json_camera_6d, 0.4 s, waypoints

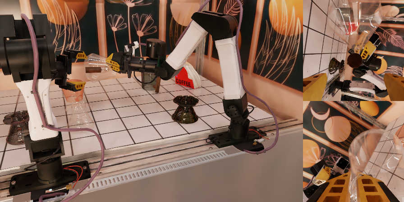R -165 -152 991, -99 -10 3, -4 60 80, 6. L -239 -107 903, 68 -8 73, 11 -97 -21, 80. Camera 467, 1 -92 -39
{"right": {"position": [-0.165, -0.152, 0.991], "rotation": [0.098, -0.790, 0.605, -0.042, 0.604, 0.796], "gripper": 0.006}, "left": {"position": [-0.239, -0.107, 0.903], "rotation": [-0.729, -0.219, 0.648, 0.107, -0.972, -0.209], "gripper": 0.080}}

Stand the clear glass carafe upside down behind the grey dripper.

{"right": {"position": [-0.164, -0.174, 0.981], "rotation": [0.134, -0.808, 0.574, -0.105, 0.565, 0.819], "gripper": 0.000}, "left": {"position": [-0.221, -0.134, 0.927], "rotation": [-0.708, -0.233, 0.666, 0.068, -0.962, -0.265], "gripper": 0.077}}
